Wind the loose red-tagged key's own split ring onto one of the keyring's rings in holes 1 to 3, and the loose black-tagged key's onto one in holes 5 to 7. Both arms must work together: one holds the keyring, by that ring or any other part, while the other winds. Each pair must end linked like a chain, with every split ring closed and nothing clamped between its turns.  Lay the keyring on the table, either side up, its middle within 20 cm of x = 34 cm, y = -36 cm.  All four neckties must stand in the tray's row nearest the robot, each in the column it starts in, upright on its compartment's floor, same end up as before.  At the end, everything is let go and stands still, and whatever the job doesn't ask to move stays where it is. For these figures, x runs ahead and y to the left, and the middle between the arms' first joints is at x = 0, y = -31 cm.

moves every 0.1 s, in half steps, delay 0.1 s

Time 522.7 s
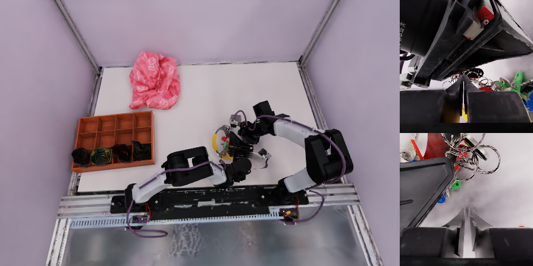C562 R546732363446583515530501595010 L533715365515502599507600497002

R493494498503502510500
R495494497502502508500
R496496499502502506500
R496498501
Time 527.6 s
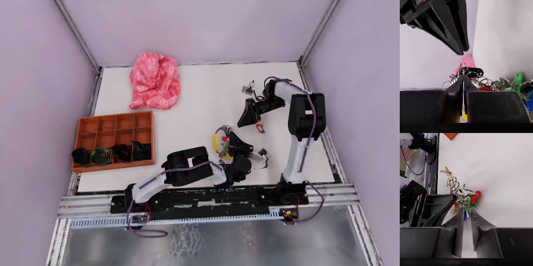C562 R538712374407530479503564577014 L533715365515502599507600497002

R493486492
R498488492
R500490494
R501492496
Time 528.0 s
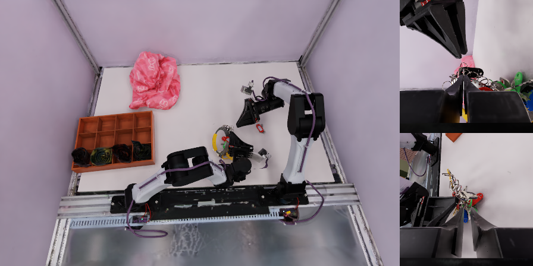C562 R537711373407529478502565576014 L533715365515502599507600497002

R501494498
hold
hold
hold
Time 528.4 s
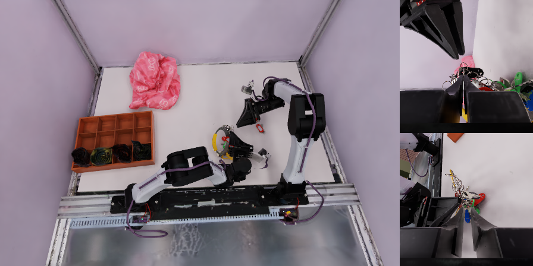C562 R537711373407529478502566575014 L533715365515502599507600497002

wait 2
R497504503
R495506504
R490510503
R489512504
R487512506
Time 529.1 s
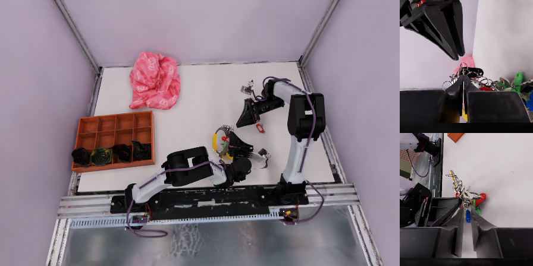C562 R536711372407529477502567574014 L533715365515502599507600497002

R489510505
R490508507
R489508505
R489506505507502502500
